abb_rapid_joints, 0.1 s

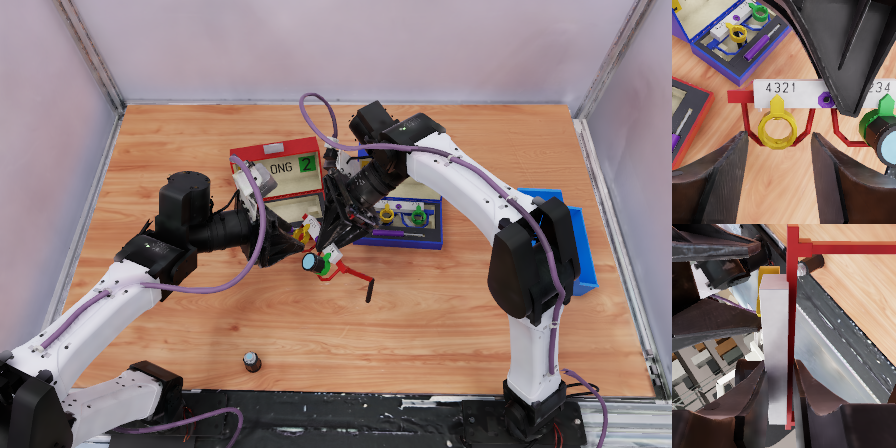R joints 35 113 103 -65 -52 26, 236 32 207, -32 72 -61, 12 -61 -79, 17. L joints -22 61 41 -6 39 4, 253 91 202, 40 -85 -34, -84 -49 22, 45. Camera -184 -10 942, 53 3 -85, 3 -100 -2
T_ROB_R: MoveAbsJ [34.7,113.2,102.5,-65.0,-51.8,26.2], vmax, fine, tool0;
T_ROB_R: g_MoveTo 17.0;
T_ROB_L: MoveAbsJ [-22.5,61.3,40.7,-6.0,39.5,4.4], vmax, fine, tool0;
T_ROB_L: g_MoveTo 45.2;

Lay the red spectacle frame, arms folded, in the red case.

T_ROB_R: g_MoveTo 3.2;
T_ROB_L: MoveAbsJ [-23.9,63.5,40.9,-2.7,36.6,2.9], vmax, fine, tool0;
T_ROB_L: g_MoveTo 44.5;
